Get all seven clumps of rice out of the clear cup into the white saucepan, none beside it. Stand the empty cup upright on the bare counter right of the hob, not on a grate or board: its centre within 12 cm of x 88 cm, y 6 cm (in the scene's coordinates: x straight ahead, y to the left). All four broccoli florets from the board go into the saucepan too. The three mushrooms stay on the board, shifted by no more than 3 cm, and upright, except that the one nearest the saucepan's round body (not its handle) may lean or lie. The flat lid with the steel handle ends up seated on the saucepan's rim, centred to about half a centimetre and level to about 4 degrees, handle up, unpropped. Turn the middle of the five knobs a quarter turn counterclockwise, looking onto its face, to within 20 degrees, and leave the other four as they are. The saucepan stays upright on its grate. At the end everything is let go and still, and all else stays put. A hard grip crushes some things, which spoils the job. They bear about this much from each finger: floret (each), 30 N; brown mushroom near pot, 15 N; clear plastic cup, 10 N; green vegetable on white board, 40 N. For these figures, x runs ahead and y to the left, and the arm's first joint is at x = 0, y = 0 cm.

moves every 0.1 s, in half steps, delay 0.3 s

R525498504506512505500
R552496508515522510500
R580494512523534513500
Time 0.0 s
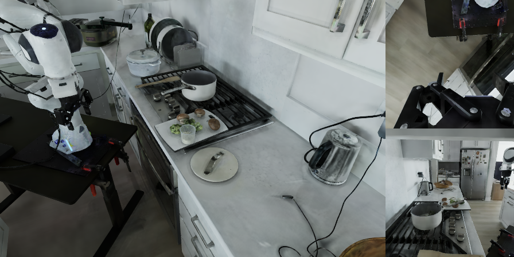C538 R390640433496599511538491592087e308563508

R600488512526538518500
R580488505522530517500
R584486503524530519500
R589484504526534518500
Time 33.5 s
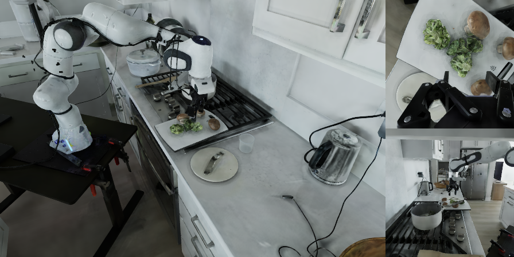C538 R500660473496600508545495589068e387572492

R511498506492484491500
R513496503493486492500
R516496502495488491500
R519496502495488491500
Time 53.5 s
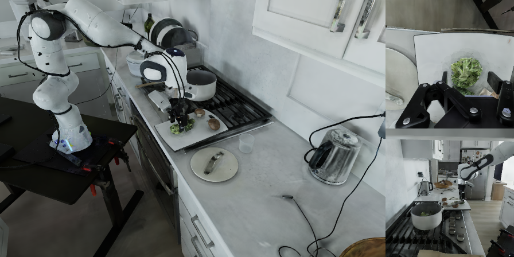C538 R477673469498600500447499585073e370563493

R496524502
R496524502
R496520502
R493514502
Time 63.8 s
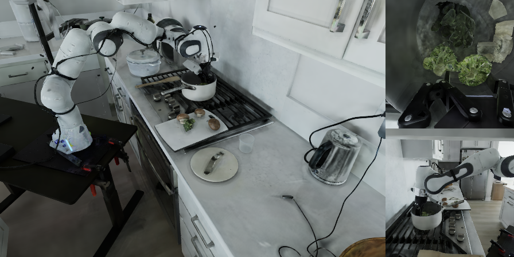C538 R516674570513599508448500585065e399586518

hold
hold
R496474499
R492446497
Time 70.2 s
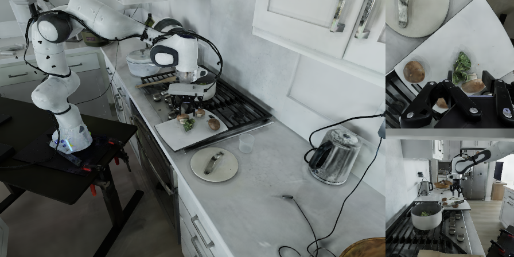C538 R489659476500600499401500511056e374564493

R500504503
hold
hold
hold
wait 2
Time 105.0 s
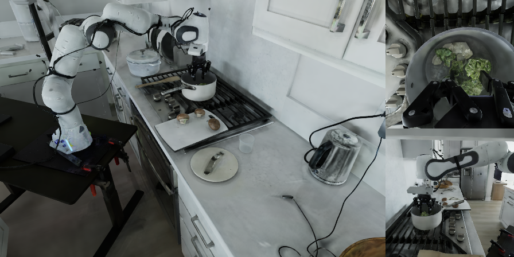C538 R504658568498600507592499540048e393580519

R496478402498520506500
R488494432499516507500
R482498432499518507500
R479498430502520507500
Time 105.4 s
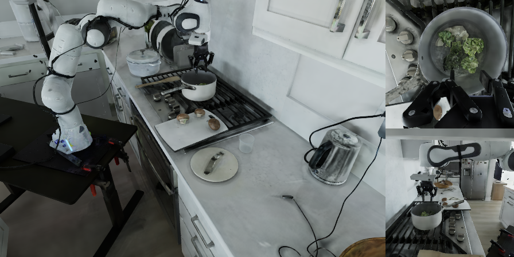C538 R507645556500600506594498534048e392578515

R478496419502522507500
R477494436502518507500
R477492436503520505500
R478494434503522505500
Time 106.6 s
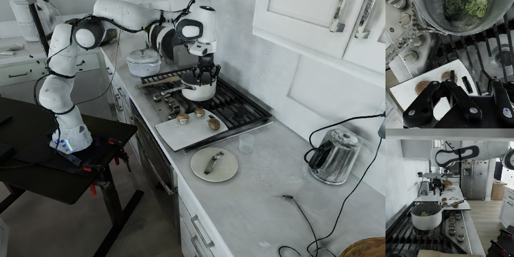C538 R511646520499600501599501510048e392576506

R490502431507524501500
R488502450507520501500
R491504447507522501500
R493508444507522501500
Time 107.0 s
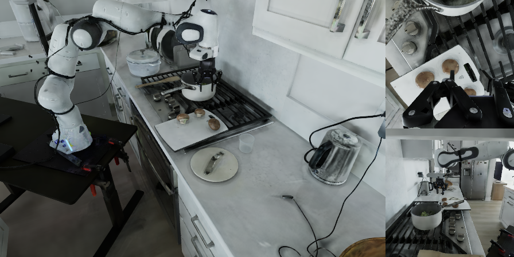C538 R512647508499600500600501502048e392576504

R496510433507524501500
R498510450507520501500
R502514448508522499500
R506518444507522498500
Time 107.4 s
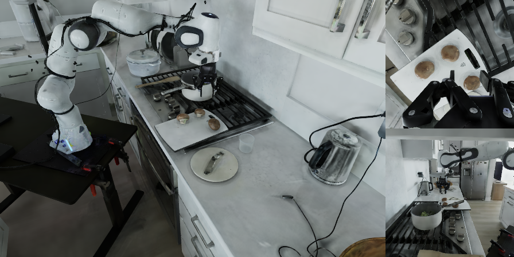C538 R512648497499600500600501493048e392576501

R509520433506524499500
R506516451507520501500
R510516449507522501500
R513516444507522498500
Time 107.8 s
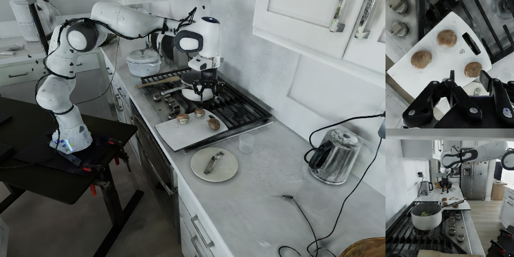C538 R512650485499600499599501485048e393576498

R519518434507524498500
R517514450507520498500
R519516446506520499500
R523516442504522498500
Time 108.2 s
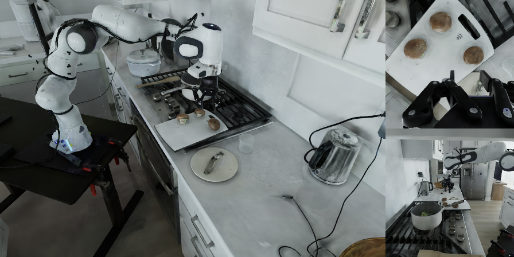C538 R512653474499600499597501477048e394578495

R523520432504524498500
R520516449507520498500
R521518445507520498500
R521518440507522498500
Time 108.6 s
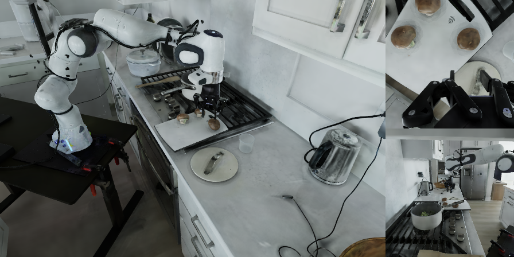C538 R513656463499600499595501469048e397580492

R524518430504524498500
R521514448506520499500
R521516448506520499500
R520516452506520499500
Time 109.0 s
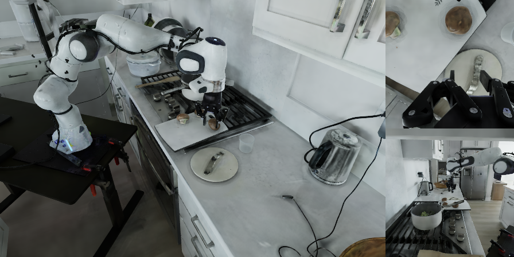C538 R515659452499600498592500461048e400584489

R517514452507520501500
R513512457507518501500
R512508469507516501500
R510506477507514501500
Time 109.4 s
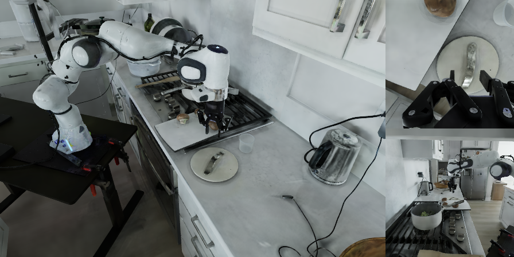C538 R517662441500600497588499453048e403590484

R508502486507512501500
R507502491507512501500
R506500492507510501500
R505500494509510502500
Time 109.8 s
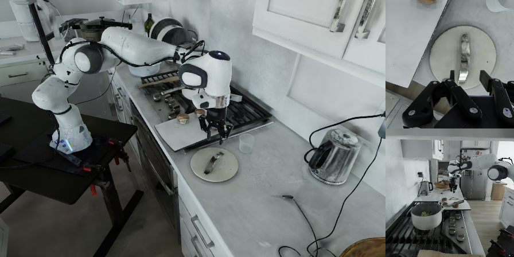C538 R518664435500600497586498449048e405594482

R505500494509510502500
R505502494507510501500
R505500497507510501500
R502500504507508501500
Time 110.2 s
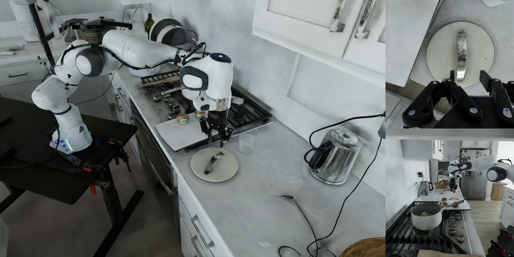C538 R518665432500600497585498447048e407596480

R501496508507506501500
R501496511507506501500
R500494513507506501500
R500496513509506502500
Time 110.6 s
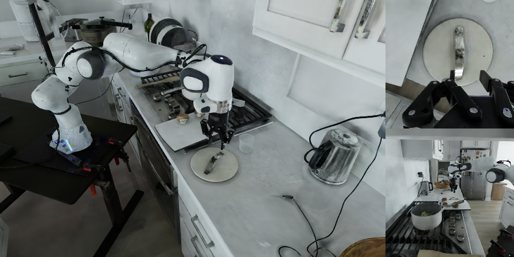C538 R519666429500600497584498446048e407598479

R500496510507506501500
R502498504
hold
hold
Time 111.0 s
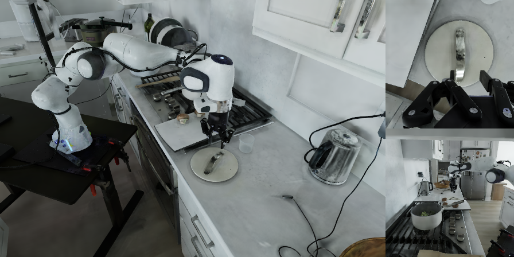C538 R519665431500600499583499445048e408599479

hold
hold
hold
hold
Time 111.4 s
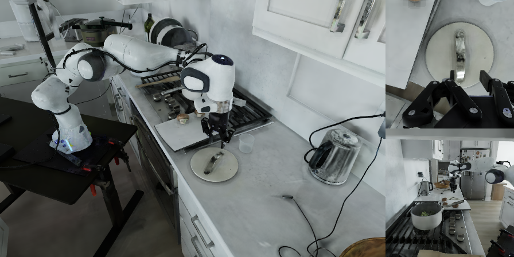C538 R519665431500600500582500443048e408600478

R497524500500496500500
R499550502500494500500
R499572502500494500500
R500582503498492499500
R501572506498492499500
R499560507500492497500
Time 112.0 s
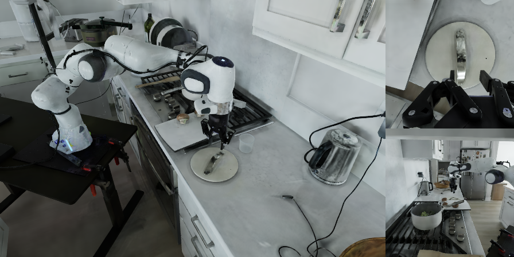C538 R519668431499600501582501443048e409601478

R499546507500494497500
R499536507500494497500
R499530507500494497500
R502526507501494496500
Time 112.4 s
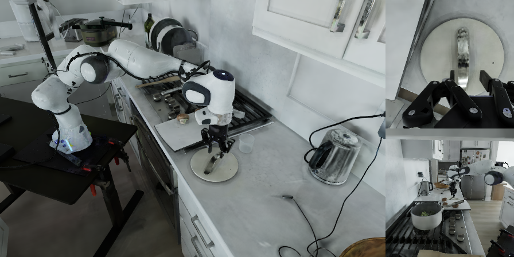C538 R519678430498600500583502444048e410603478

R502524507499494494500
R502524507499494494500
R499526507500494497500
R498524509500494497500
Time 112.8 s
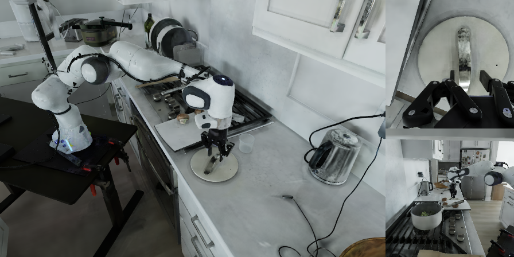C538 R519682430498600500583502444048e410603478

R501518508500494497500
R501512508501494496500
R501508508501494496500
R501506508501492496500
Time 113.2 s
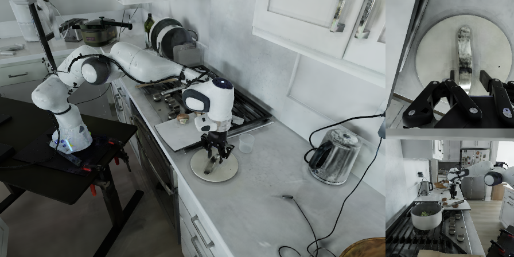C538 R519685430498600500583502444048e410604478

R501506508500492497500
R498506509500494497500
R494504508
R492500507
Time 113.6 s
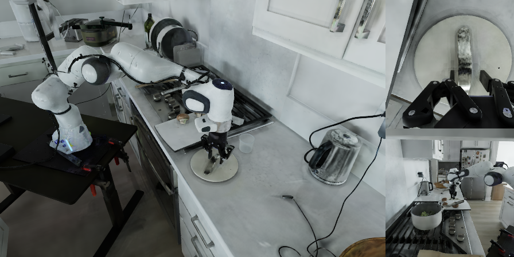C538 R520686430499600500583501445048e410604479

R489494504
R492492501
R494494501
hold
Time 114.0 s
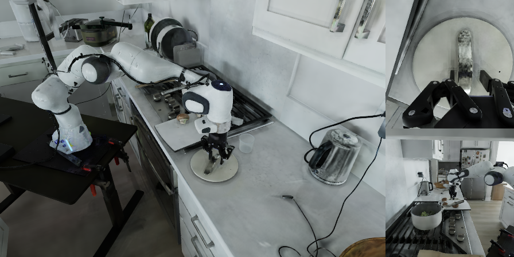C538 R520687431500600500584500446048e410603479

hold
R502504497
R502504497
R504502495
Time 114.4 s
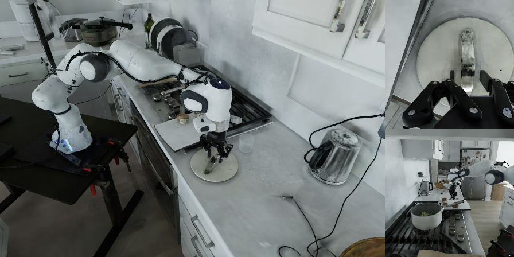C538 R519686432500600501584500446048e409601479

R504502495
R504502495
R504502495
R504502495
R504502495499500502460
R504502495499500502460
R504502495499500502460
R502502497500500500463
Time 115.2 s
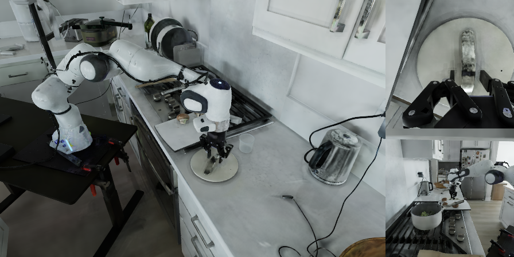C538 R519686432500600501584500446048e409601479

R502502497500502500472
R502500497500502500477
R502500497500502500477
R501500498500502500477
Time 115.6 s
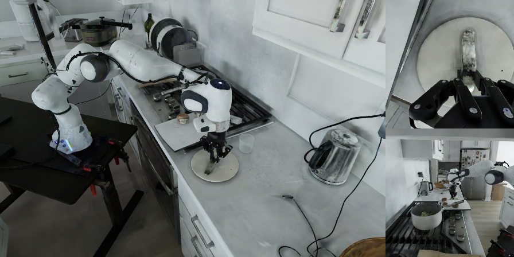C538 R519686432500600500584500447024e409601479

hold
hold
hold
hold
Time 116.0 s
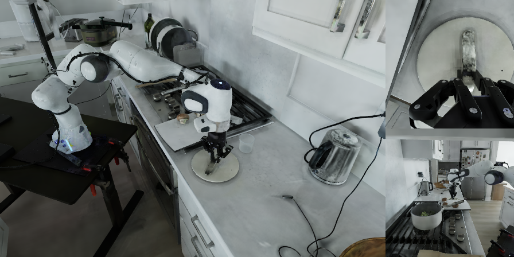C538 R519686431500600500584500447024e409602479

R500480497
R502460494
R501428496
R502398497
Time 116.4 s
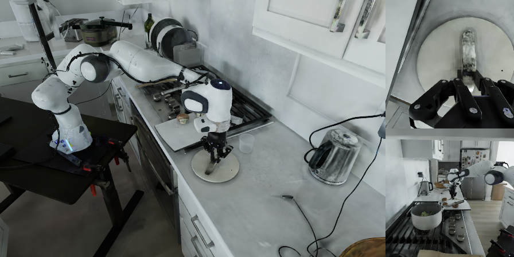C538 R519686431500600500584500446024e409602479

R486374504
R467360512
R444354529500496500490
R425352543500494500490
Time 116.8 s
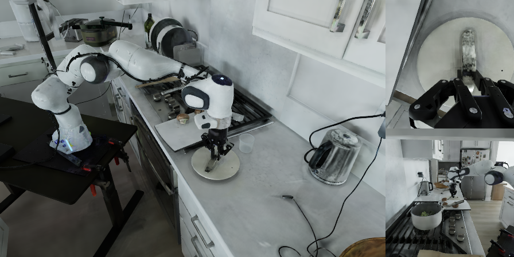C538 R519680430499600500584501446024e409601478

R420366579500480500490
R416384610500468500490
R429422594502472501490
R437446596502468501490
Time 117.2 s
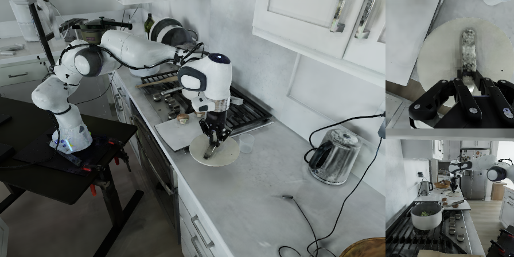C538 R516662432501600499585499447024e405594480

R444464591502464501490
R452470590500462500490
R459466597500458497490
R464462601499458494490
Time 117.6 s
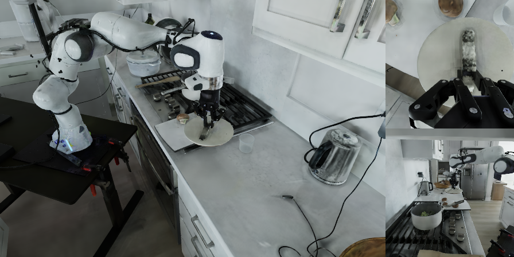C538 R511650445500600499590499457024e397582487

R465460600499458494490
R465458600499456494490
R465460600499456494490
R467462594501458493490
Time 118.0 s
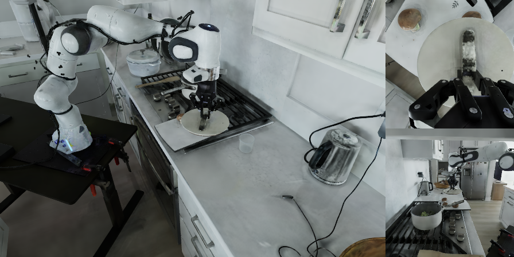C538 R508648458499600498596501474024e393577491

R469464595501456493490
R470466596499456494490
R471468595498456493490
R475470597498456493490
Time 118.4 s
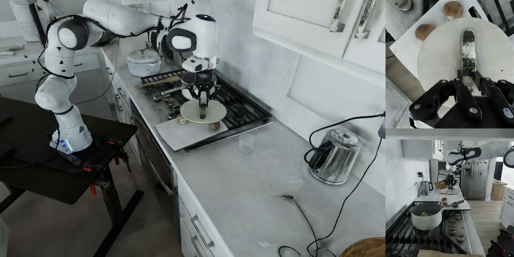C538 R507644472499600498600500492024e388573495

R476472598498456493490
R477472594499458494490
R480474594499458494490
R483476593499456494490
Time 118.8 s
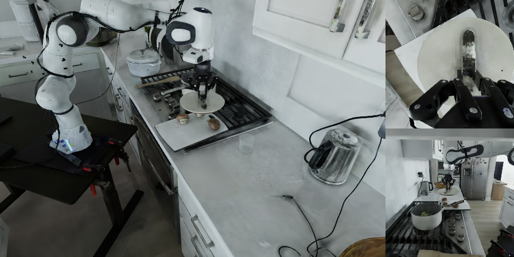C538 R506641487501600498599500511024e385570498

R483476593497456495490
R486478596497456495490
R489478595497456495490
R491476595498458493490
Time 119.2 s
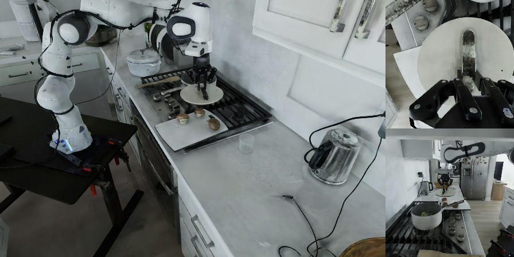C538 R506639501501600498596499529024e384570501

R497476594498458493490
R503476594498458493490
R509478596497456495490
R510482569498466496490
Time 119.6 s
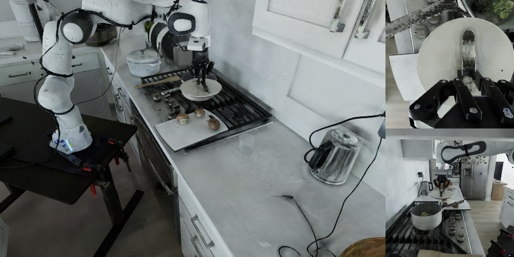C538 R505639518502600497588500548024e384570505

R514486570498468496490
R514488572497466498490
R514486585497460498490
R510484569497468498490
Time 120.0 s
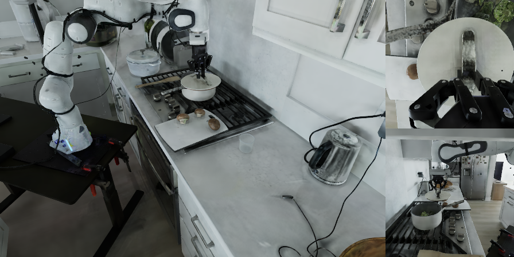C538 R505638529504600497580499560024e384570508

R510484574497468498490
R511484577496464499490
R510482587496460499490
R508484570496468499490
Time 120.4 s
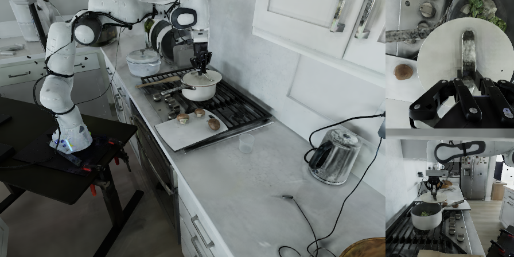C538 R508638541506600497570498572024e388573511

R506488566497472498490
R503492558497474498490
R501492554498474499490
R499492550498476499490
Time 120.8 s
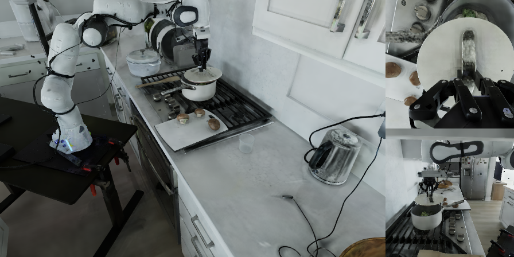C538 R509638551506600496560499580024e390576514

R498490542498478499490
R495492529497484498490
R490496520496488499490
R488496516498490499490
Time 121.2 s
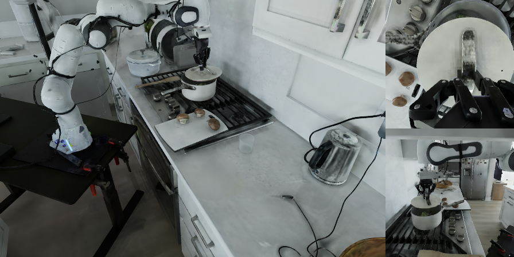C538 R510640558507600497553499585024e392578517

R486498514498490499490
R483500515498490499490
R480502515498490499490
R482500514500492497490
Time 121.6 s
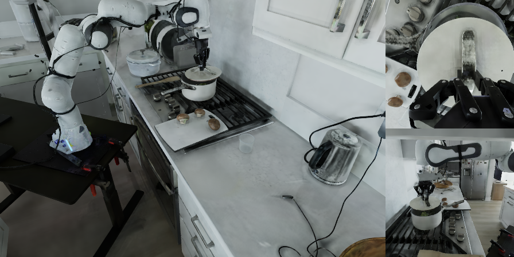C538 R509641560506600496551500586024e393579518

R484496510500492497490
R488492509499492494490
R488488509499492494490
R489488507499492494490
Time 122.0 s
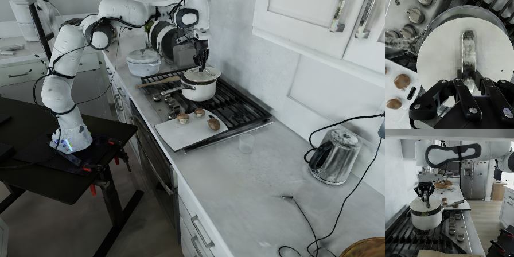C538 R508643561505600496550501586024e393579518

R488486509499492494490
R486488504500494497490
R484490500
R488494496
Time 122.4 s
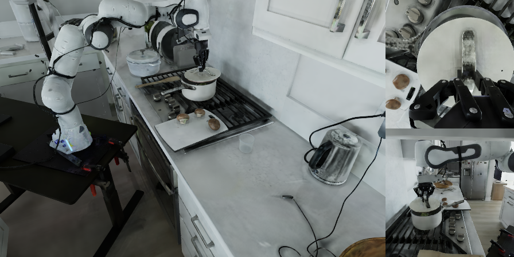C538 R509643562506600496550500587024e393579518

R494500495
R498504496
R502506497
R504504498
